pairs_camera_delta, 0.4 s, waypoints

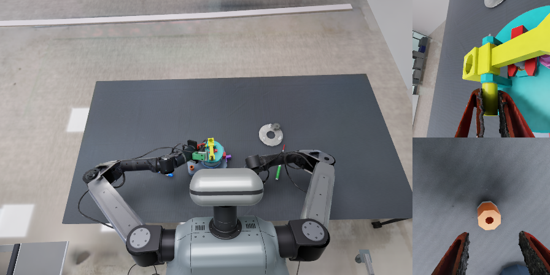R 193 214 1136, -3 43 90, -86 44 -24, 39. L -15 41 1086, 65 -31 69, 6 93 36, 12. Camera 1189, -2 -40 -92

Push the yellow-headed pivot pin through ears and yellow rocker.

R: position x=+0 y=+0 z=+0 rotation rx=+0.0 ry=-0.1 rz=+0.0 grip=+1 | L: position x=+1 y=+5 z=-1 rotation rx=-0.4 ry=-1.9 rz=-5.0 grip=-12
